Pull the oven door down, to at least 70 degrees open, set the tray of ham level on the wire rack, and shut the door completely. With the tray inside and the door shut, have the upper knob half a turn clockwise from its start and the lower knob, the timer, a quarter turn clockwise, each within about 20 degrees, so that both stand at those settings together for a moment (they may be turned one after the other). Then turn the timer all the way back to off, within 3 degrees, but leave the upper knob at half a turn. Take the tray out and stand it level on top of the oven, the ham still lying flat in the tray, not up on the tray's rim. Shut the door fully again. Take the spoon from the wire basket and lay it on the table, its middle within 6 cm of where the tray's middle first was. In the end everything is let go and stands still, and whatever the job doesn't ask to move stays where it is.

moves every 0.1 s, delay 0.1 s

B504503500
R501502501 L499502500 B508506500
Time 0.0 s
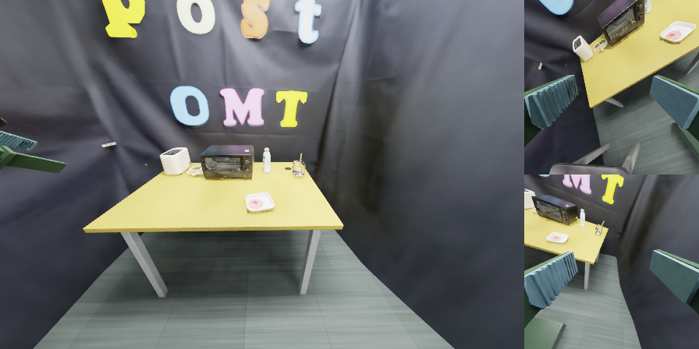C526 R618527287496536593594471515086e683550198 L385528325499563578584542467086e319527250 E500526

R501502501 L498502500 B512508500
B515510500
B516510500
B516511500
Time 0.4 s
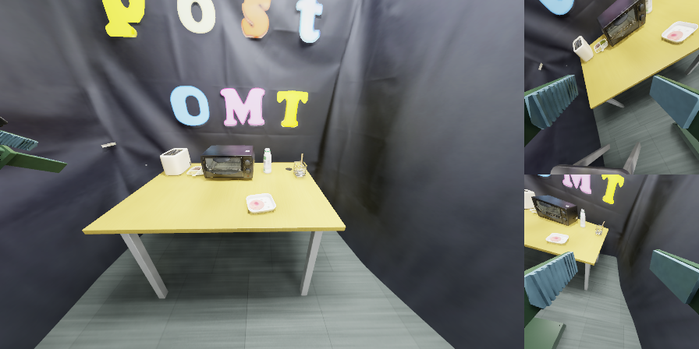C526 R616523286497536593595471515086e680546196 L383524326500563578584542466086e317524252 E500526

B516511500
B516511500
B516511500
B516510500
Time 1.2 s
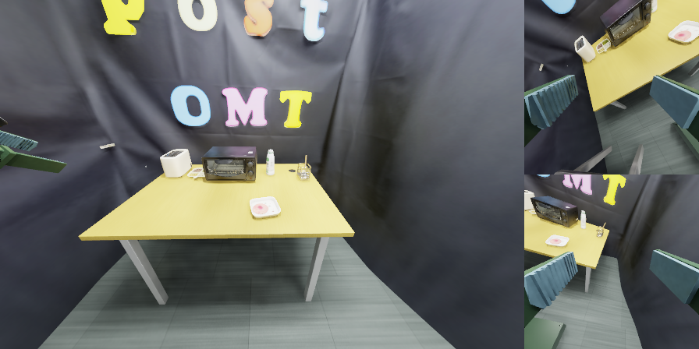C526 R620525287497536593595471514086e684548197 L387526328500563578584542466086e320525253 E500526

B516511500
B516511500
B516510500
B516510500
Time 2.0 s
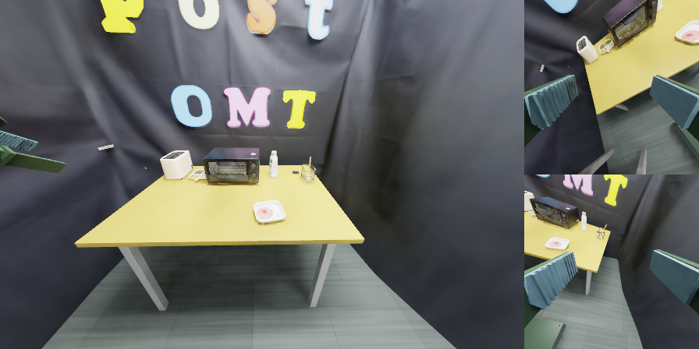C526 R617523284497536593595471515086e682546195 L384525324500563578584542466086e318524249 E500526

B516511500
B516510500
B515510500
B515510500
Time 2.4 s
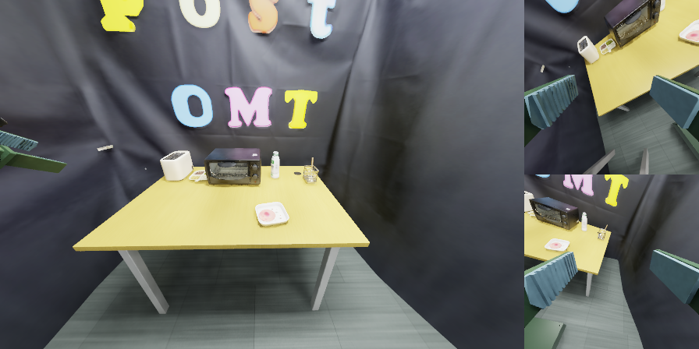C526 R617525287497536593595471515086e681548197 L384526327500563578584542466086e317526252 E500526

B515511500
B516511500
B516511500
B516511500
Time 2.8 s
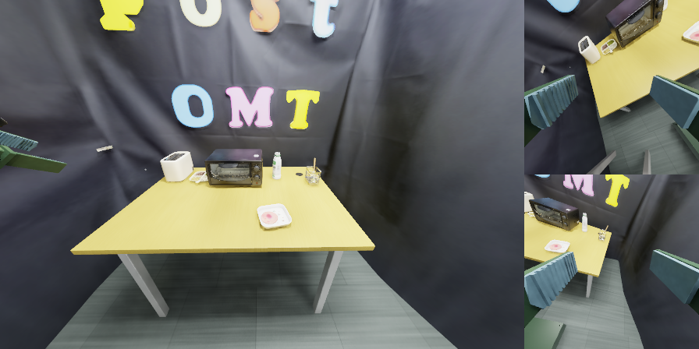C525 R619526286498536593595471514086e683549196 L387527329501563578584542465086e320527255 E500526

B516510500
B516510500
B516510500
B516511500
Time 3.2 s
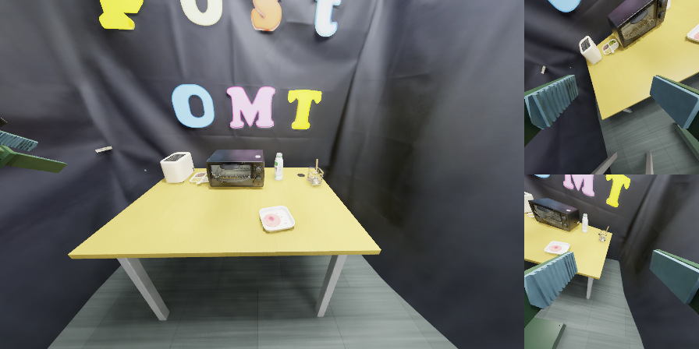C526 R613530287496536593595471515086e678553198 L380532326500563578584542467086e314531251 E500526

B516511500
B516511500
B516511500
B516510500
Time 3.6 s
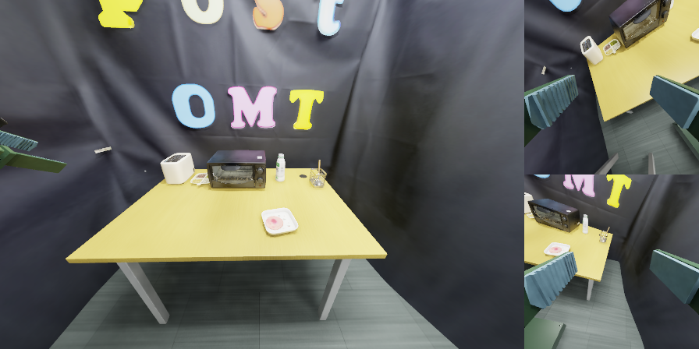C526 R615525288495536593594471516086e682548199 L382526324499563578585542468086e317526248 E500526

B516510500
B516510500
B516511500
B516511500
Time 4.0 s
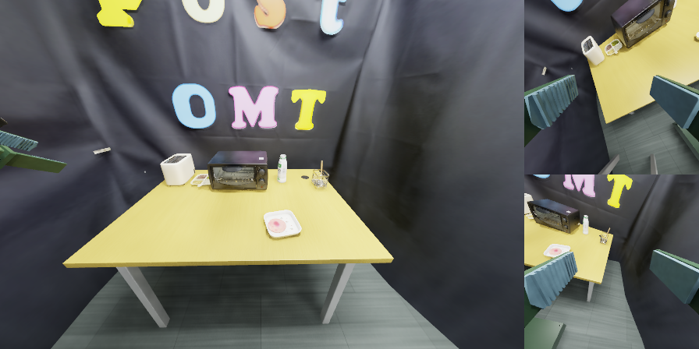C526 R615526288496536593594471515086e680549198 L382527326499563578584542467086e316527250 E500526

B516511500
B516511500
B515511500
B515510500
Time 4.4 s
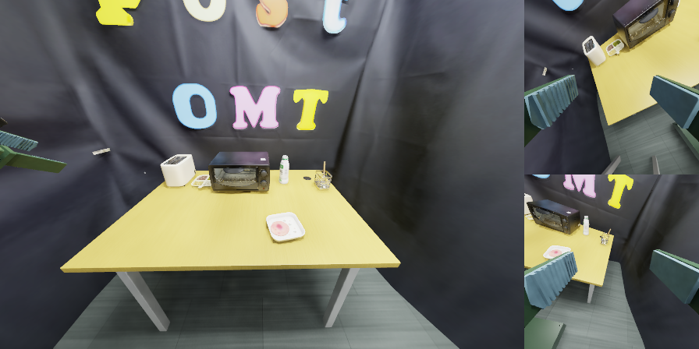C527 R616525286497536593595471515086e681548196 L383526326500563578584542466086e317526251 E500526

B515510500
B516510501
B516511500
B516511500
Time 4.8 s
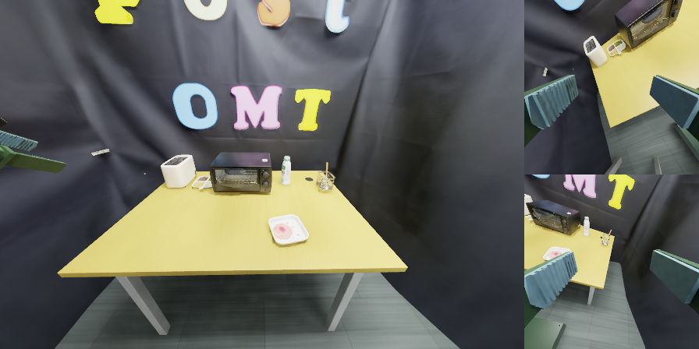C526 R614529286497536593595471514086e679552196 L382530327500563578584542466086e315530252 E500526

B516511500
B516511500
B516510500
B516510500
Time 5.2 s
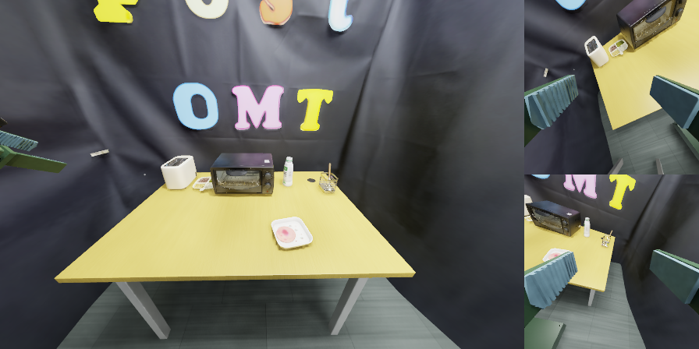C526 R614525287497536593595471515086e679548198 L381526327500563578584542466086e315526252 E500526

B516510500
B516511500
B516511500
B516511500
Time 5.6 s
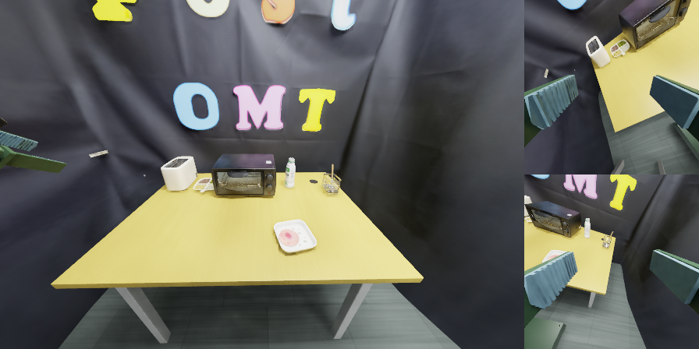C526 R618524287497536593595471514086e682547197 L385525329501563578584542465086e318525255 E500526

B516511500
B516510500
B516510500
B516510500
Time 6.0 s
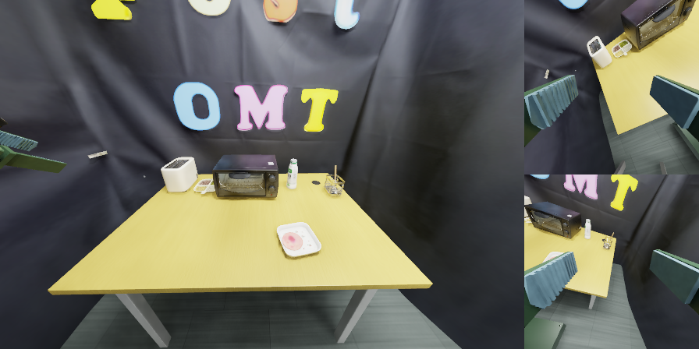C526 R613528285496536593595471515086e679551196 L380529324500563578584542467086e314529249 E500526

B516511500
B511508500
B507506500
hold
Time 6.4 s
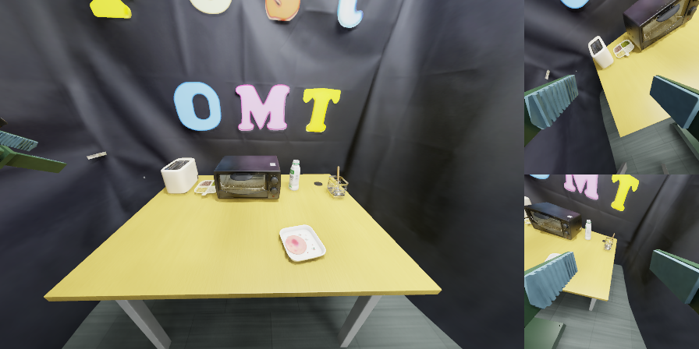C526 R616523287496536593595471515086e681546198 L383525327500563578584542466086e317524251 E500526

hold
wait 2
L508503507500502502500
L515505514500503503500
L527510527499506506500
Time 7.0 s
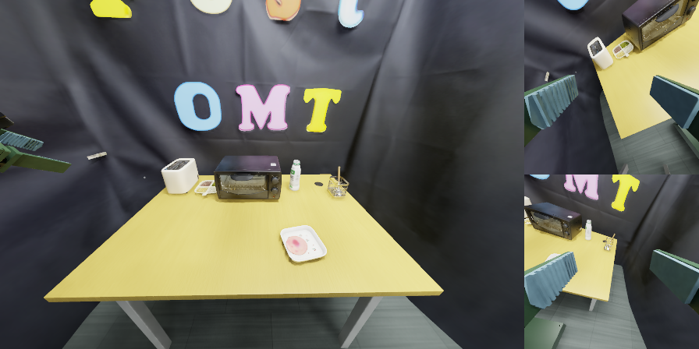C526 R615524285497536593595471514086e680547195 L385525328501563578583543464086e317523253 E500526

L537515537498508509500
L542517540498509510500
L544518542499509510500
L544518542499509511500
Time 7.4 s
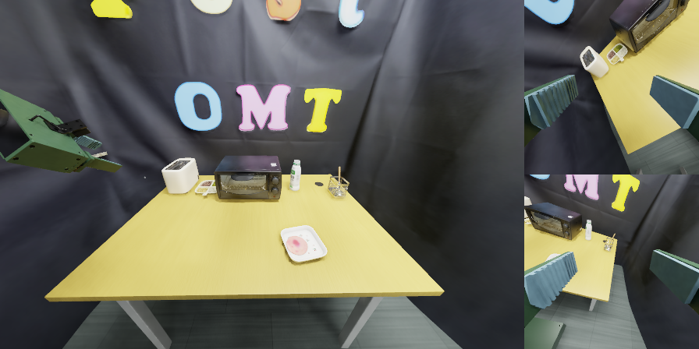C526 R615524285497536593595471514086e680547195 L404532346502564577570554453086e327510266 E500526

L545518542498510511500
L545518543498510510500
L545519543498509510500
L545519542498509511500
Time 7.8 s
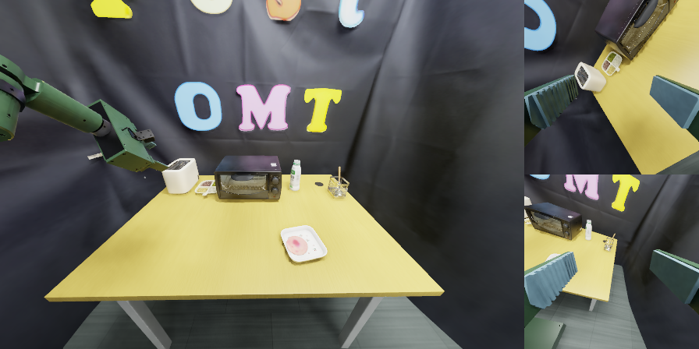C526 R615524285497536593595471514086e680547195 L423539364503566575553562443086e343500282 E500526

L545518542499510511500
L545518542499510510500
L545519542498509510500
L545519542498509510500
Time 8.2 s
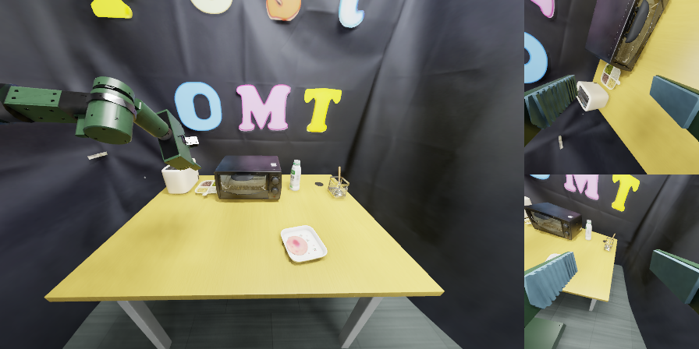C526 R615524285497536593595471514086e680547195 L440545381503568574536568436086e360497296 E500526

L545518541498510510500
L545518542499510510500
L545519542499509510500
L543518539498509510500
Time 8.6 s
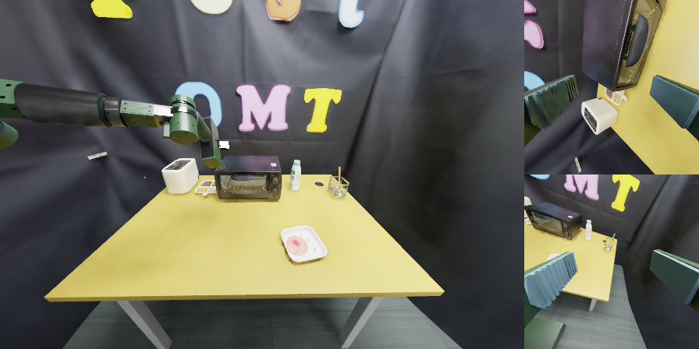C526 R615524285497536593595471514086e680547195 L459552399503569572515571431086e382498309 E500526

L542516538499509509500
L531513527499506506500
L520510517499503504500
L510505507
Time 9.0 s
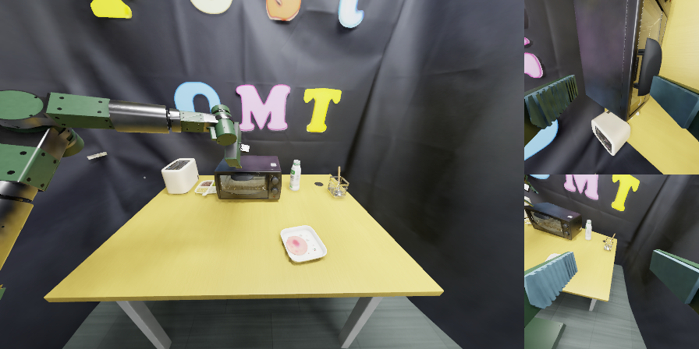C526 R615524285497536593595471514086e680547195 L475558414503571571499571429086e401504318 E500526

L503502501
hold
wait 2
R495507506499500502500 L499508507
R490514512499500503500 L497515515
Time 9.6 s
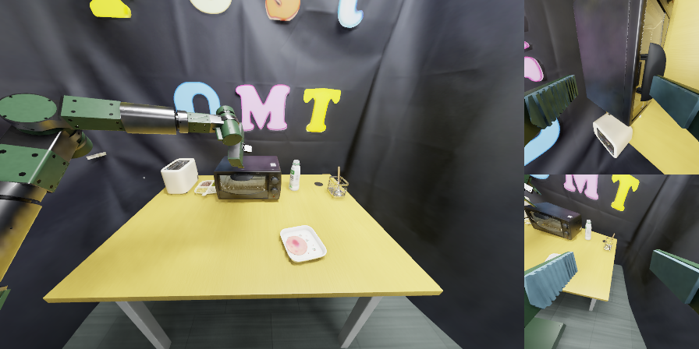C526 R615525285497537593595472514086e680546195 L476560415503571571499571429086e404506320 E500526

R483527521498499506500 L497524522500498500500
R476537529497499509500e503492509 L496529527
R473542533496499509500 L498525518
R472543535496499509500 L500519508
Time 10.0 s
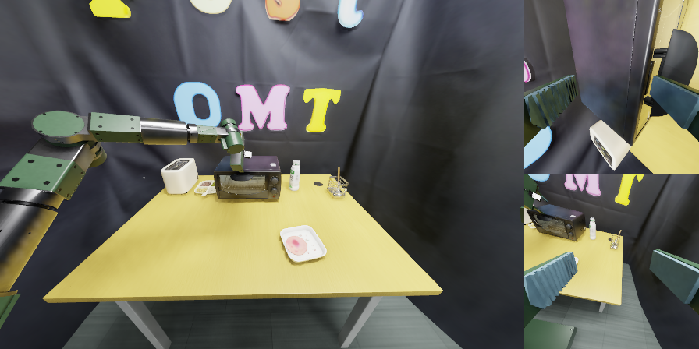C526 R607537295493539592597482515086e679542197 L474569424501571571500571429086e406512323 E500526

R473545535496499509500 L500513501
R473545534496499509500 L500508497
R472546534496499509500 L501506488501500500500
R472546535496499509500 L500506479502499500500
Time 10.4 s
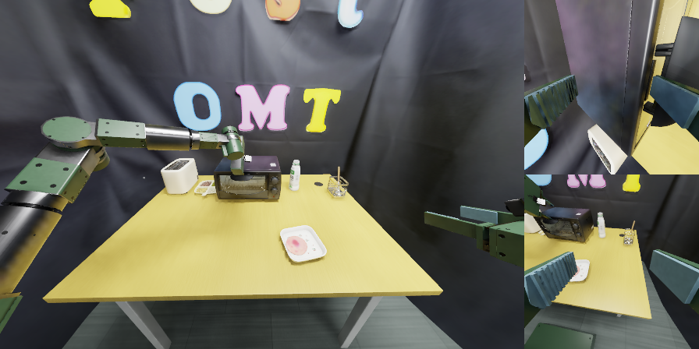C526 R595555312485540590599500517086e674523202 L474573424502570572499572430086e405514324 E500526

R472548534495498508500 L499512469503500500500
R470550534495497508500 L500517461504500500500
R468550534495497509500 L500523461504500500500
R470550534495498509500 L500528465504500500500
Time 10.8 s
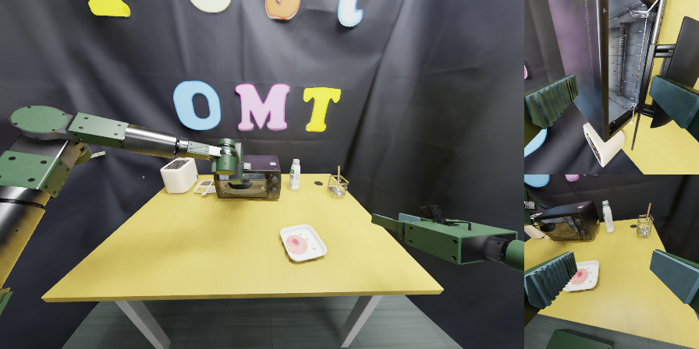C526 R582572327477542588597515518086e663496238 L474577410501566575500575434085e400510321 E500526

R471549534496498509500 L499534470504500500500
R470548533496498509500 L499536473504500501500
R472546531495499509500 L500540478504500501500
R474544530495499509500 L500542483504501501500
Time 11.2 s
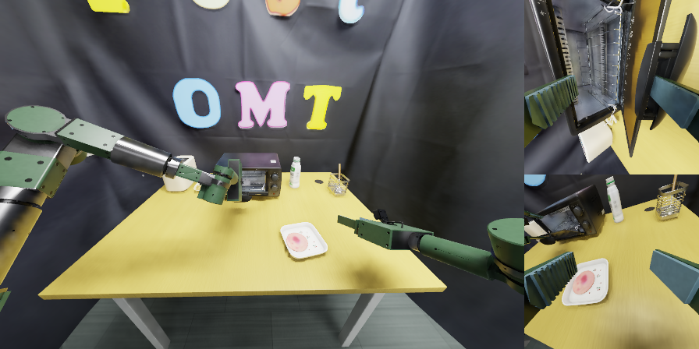C526 R569585345468543584593530520086e659502285 L473585399500561580502580439085e399507322 E500526

R482533521497499507500 L500534489503501500500
R488521513498499504500 L500525494
R494510506 L500513497
R499504501 L500505499
